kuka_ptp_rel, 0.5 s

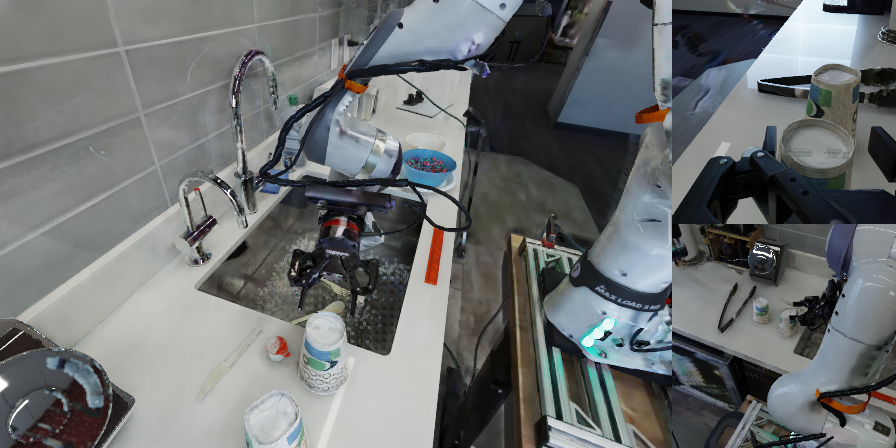R joints 0 29 4 -127 73 100 23, 426 272 297, -25 94 -24, 97 25 -1, 71. Camera 321 553 692, 27 -75 -61, -92 -38 6

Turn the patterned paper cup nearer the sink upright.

PTP_REL {A1 0.61, A2 1.61, A3 0.19, A4 0.54, A5 0.78, A6 0.74, A7 -0.95}
GRIP(71.1)
